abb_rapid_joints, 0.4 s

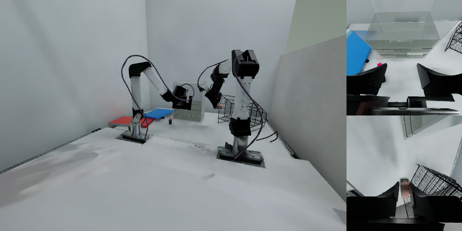R joints 22 94 79 -52 -7 -52, 335 -147 172, 29 28 -91, 95 -21 24, 28. L joints -47 90 36 30 -48 -18, 327 82 137, 96 -2 -28, -3 -100 0, 90. Camera -700 -224 399, 89 34 -29, 36 -93 0
T_ROB_R: MoveAbsJ [22.5,93.9,79.3,-51.8,-7.1,-52.3], vmax, fine, tool0;
T_ROB_R: g_MoveTo 28.4;
T_ROB_L: MoveAbsJ [-47.1,89.5,35.9,29.7,-47.9,-17.6], vmax, fine, tool0;
T_ROB_L: g_MoveTo 90.0;

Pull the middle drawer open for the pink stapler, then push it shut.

T_ROB_R: MoveAbsJ [22.8,94.3,79.8,-52.2,-7.0,-52.7], vmax, fine, tool0;
T_ROB_R: g_MoveTo 0.0;
T_ROB_L: MoveAbsJ [-47.1,89.5,35.9,29.5,-47.8,-17.6], vmax, fine, tool0;
